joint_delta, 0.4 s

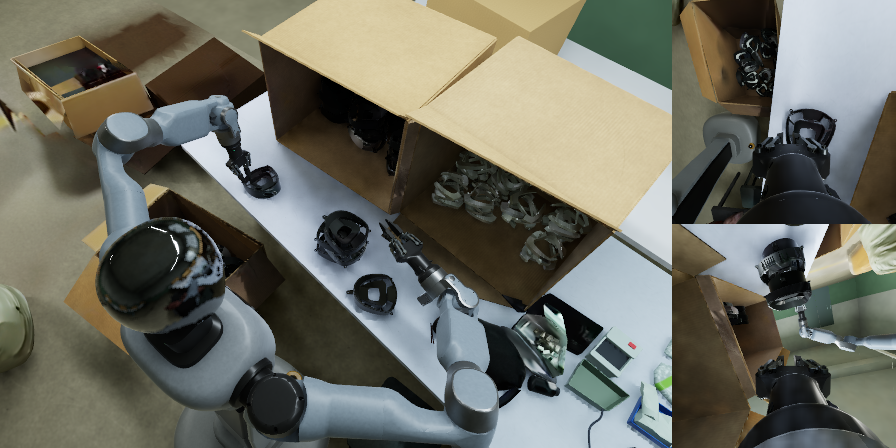R joints -151 -36 87 80 -69 -26 62, 541 -87 280, 23 96 13, -95 19 26, 23. L joints -51 -34 115 -62 140 9 -68, 493 470 69, -5 -22 -98, 100 1 -6, 22. Camera -16 -362 1276, 40 33 -85, 63 -78 0

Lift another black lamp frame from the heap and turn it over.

R500500500500500500500501 L548489498517493521531501
